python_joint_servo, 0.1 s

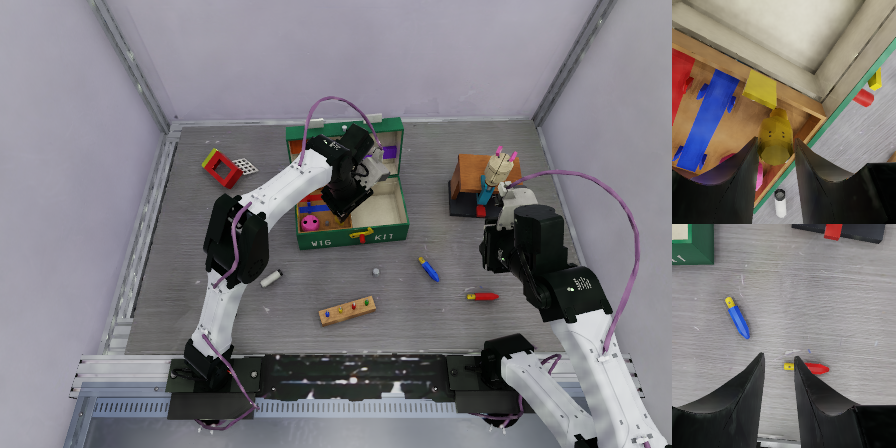R joints 13 40 50 -51 6 5, 208 -273 215, 76 7 -64, 10 -100 0, 22. L joints -38 124 114 -64 4 17, 358 26 107, 15 -20 -97, -82 -57 -1, 25. Camera -159 17 955, 50 2 -87, 0 -100 -2
right.servo_j([0.230, 0.696, 0.879, -0.887, 0.098, 0.080])
right.gripper.move(0.022)
left.servo_j([-0.664, 2.170, 1.985, -1.115, 0.064, 0.292])
left.gripper.move(0.025)

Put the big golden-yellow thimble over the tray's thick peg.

right.gripper.move(0.021)
left.servo_j([-0.670, 2.173, 1.989, -1.117, 0.065, 0.292])
left.gripper.move(0.000)
